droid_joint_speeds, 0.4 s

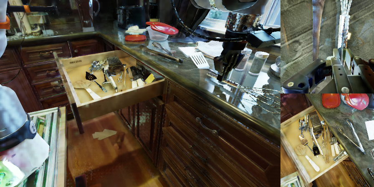R joints -4 31 1 -88 2 121 -100, 695 -28 26, -1 2 -100, -99 -10 1, 13. Camera 220 -392 293, 31 78 -55, 93 -37 0

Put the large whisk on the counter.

[0.00, -0.01, 0.00, -0.02, 0.00, 0.02, 0.00, 1.00]
